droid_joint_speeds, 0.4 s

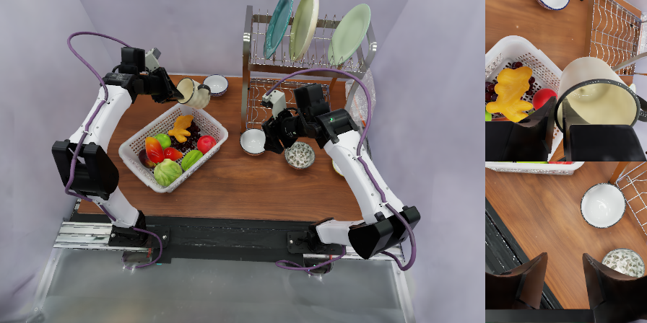R joints 24 75 81 -58 -25 -20, 256 -123 263, 33 62 -71, 82 -57 -11, 47. L joints -4 98 92 -39 23 -27, 440 190 239, 62 -43 -65, 2 -82 57, 7. Camera -158 -35 916, 46 0 -89, 3 -100 2

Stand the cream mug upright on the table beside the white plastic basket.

[0.24, 0.03, -0.05, 0.08, 0.14, -0.50, 0.45, 0.26, 0.18, 0.29, -0.22, -0.02, 0.26, 1.00]
